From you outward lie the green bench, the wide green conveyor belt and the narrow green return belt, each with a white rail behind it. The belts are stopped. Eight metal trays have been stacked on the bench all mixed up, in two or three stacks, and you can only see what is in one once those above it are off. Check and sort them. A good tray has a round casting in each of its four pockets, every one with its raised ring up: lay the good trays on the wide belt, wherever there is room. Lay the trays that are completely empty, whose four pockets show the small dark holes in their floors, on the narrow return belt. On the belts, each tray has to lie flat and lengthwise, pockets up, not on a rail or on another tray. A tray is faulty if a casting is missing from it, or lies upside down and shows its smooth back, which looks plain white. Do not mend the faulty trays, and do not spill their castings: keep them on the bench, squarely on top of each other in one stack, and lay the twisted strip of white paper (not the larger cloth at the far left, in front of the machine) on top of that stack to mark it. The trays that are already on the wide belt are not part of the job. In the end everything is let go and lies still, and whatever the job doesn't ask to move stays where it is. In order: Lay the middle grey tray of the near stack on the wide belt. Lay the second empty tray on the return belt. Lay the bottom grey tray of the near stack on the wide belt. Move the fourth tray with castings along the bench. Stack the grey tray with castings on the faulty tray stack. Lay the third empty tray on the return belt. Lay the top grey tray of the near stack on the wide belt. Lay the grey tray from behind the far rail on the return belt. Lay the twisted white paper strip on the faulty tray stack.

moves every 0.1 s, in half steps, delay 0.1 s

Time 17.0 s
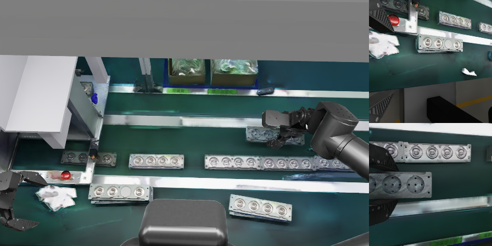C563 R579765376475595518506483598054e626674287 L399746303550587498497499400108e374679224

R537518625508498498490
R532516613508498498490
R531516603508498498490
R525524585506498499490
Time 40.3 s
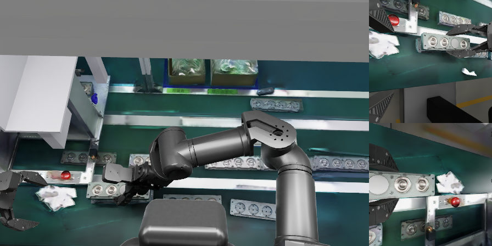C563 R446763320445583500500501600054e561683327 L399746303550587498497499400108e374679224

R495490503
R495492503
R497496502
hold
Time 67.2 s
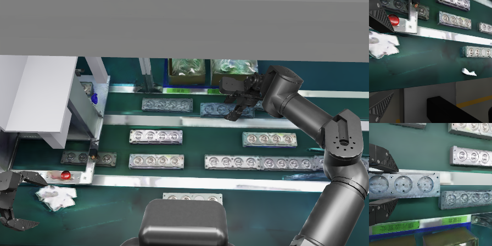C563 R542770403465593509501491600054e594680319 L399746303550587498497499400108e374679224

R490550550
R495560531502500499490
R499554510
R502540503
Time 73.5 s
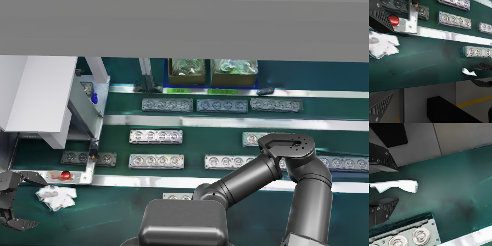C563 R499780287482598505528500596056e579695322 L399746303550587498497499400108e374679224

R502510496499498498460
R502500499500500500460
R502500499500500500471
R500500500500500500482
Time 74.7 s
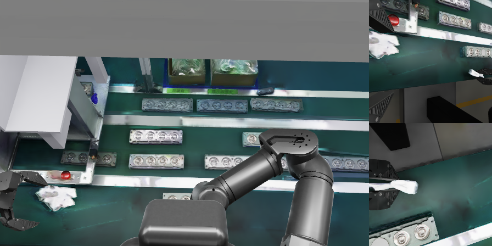C563 R500773285483599504527501596019e578691323 L399746303550587498497499400108e374679224

hold
hold
R505492520500496500490
R512484540500490500490
R523470579503482501490
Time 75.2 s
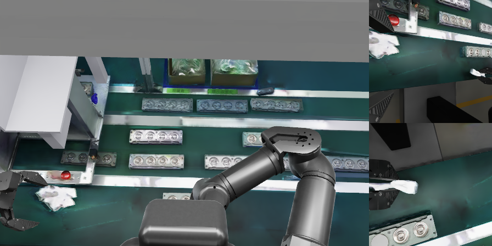C563 R500771288483598503524501597019e580687324 L399746303550587498497499400108e374679224

R533462603503476501490
R532464613504478500490
R530472606503478501490
R521506571503484501490
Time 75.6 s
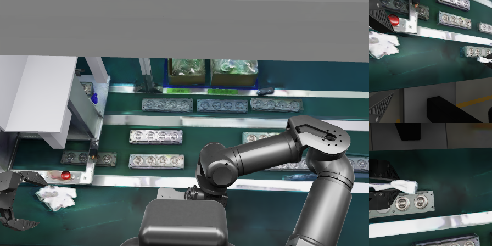C563 R507765306483599500506501600019e588679322 L399746303550587498497499400108e374679224

R512536544503494501490
R507544508e509516495
R503534501e503502498
R503518501
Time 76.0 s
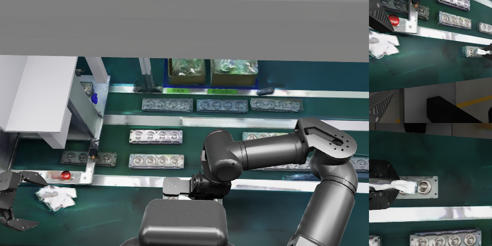C563 R509771314482598500500500600018e591682320 L399746303550587498497499400108e374679224

R501506497
hold
hold
R499500498498500501526
R499500498498500501526
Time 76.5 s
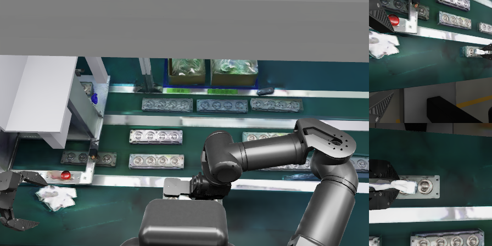C563 R510772314483598500500500600019e591682320 L399746303550587498497499400108e374679224

R498500501500500500523
R498500501500500500510
hold
hold
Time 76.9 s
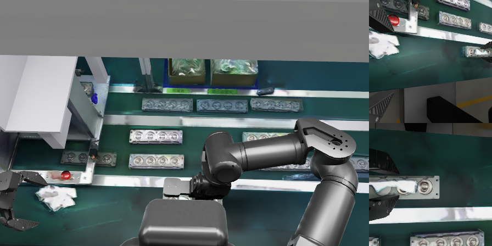C563 R510773314483598500500501600043e591682320 L399746303550587498497499400108e374679224

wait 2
R500474500
R503450501
R514412508503498501527
R527386507503500501527
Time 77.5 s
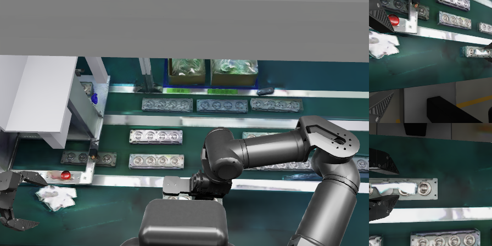C563 R510766312483598498500502600046e592677320 L399746303550587498497499400108e374679224

R523400512505500501520e530406480
R519428512505500501508e523422480
R514464508
R506488506
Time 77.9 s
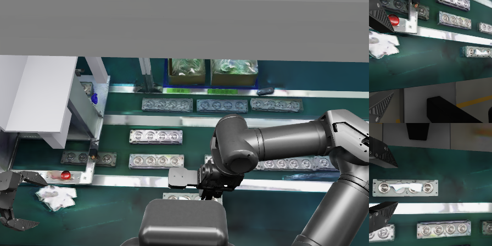C563 R514749313482598499500501600069e597663317 L399746303550587498497499400108e374679224

R504498500
R504500500
hold
hold
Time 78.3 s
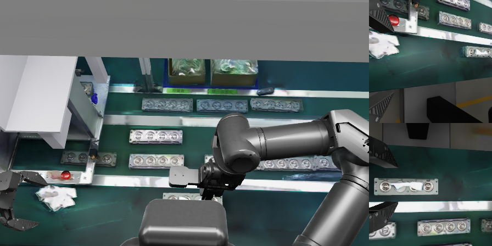C563 R514748314482598499500501600070e597662316 L399746303550587498497499400108e374679224

hold
hold
hold
hold
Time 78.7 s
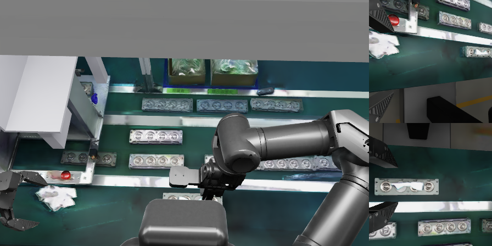C563 R514748314482598499500501600070e597662316 L399746303550587498497499400108e374679224

hold
hold
hold
hold
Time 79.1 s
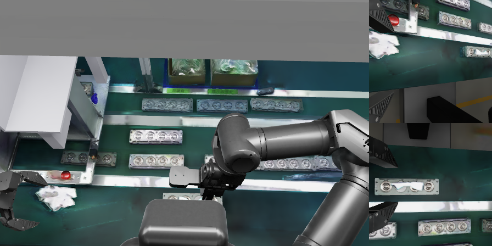C563 R515748314482598500500501600070e597662316 L399746303550587498497499400108e374679224

done
